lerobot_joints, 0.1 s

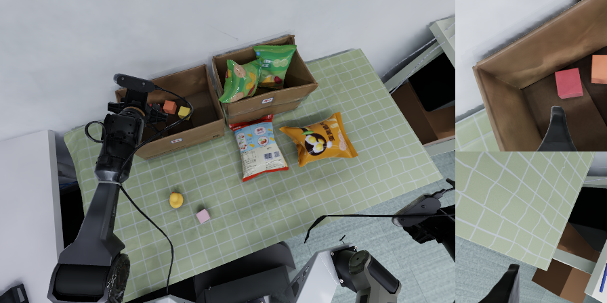R joints -59 38 -35 15 49 -106, 139 -455 254, 49 -50 -71, 45 -56 70, 100. L joints -17 127 -115 16 44 1, 579 162 192, 64 0 -77, -35 -89 -29, 48. Camera 236 3 763, 25 -7 -97, -26 -97 0
{"right_j1.pos": -58.9, "right_j2.pos": 38.0, "right_j3.pos": -34.7, "right_j4.pos": 14.9, "right_j5.pos": 48.8, "right_j6.pos": -106.2, "right_grip.pos": 99, "left_j1.pos": -16.5, "left_j2.pos": 127.2, "left_j3.pos": -115.2, "left_j4.pos": 16.3, "left_j5.pos": 43.8, "left_j6.pos": 1.4, "left_grip.pos": 47}

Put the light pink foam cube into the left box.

{"right_j1.pos": -58.9, "right_j2.pos": 38.0, "right_j3.pos": -34.7, "right_j4.pos": 14.9, "right_j5.pos": 48.8, "right_j6.pos": -106.2, "right_grip.pos": 100, "left_j1.pos": -19.7, "left_j2.pos": 119.5, "left_j3.pos": -105.4, "left_j4.pos": 19.8, "left_j5.pos": 45.8, "left_j6.pos": -7.0, "left_grip.pos": 48}
